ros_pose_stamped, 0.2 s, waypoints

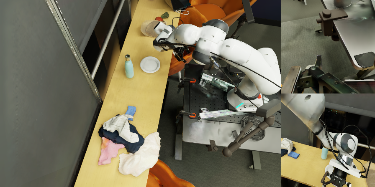R 337 -302 206, -75 19 -64, 26 96 -2, 88. Camera 520 635 1394, 9 -44 -89, -99 -17 -1
pose: {position: {x: 0.3369, y: -0.3020, z: 0.2063}, orientation: {x: -0.125, y: -0.897, z: -0.046, w: 0.422}}
gripper: {position: 0.0876}

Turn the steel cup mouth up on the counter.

pose: {position: {x: 0.2574, y: -0.2841, z: 0.2500}, orientation: {x: -0.167, y: -0.842, z: -0.092, w: 0.504}}
gripper: {position: 0.0881}
